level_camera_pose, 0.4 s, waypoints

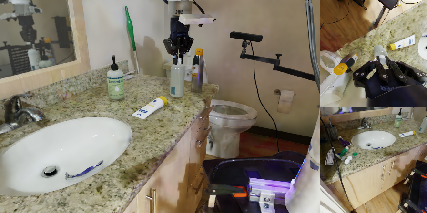R 73 192 898, 0 100 0, -82 0 -57, 26. Camera 356, 0 40 92, 100 0 0
R518548475500600500418500443026

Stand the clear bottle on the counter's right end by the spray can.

R519533492500600500406500466000
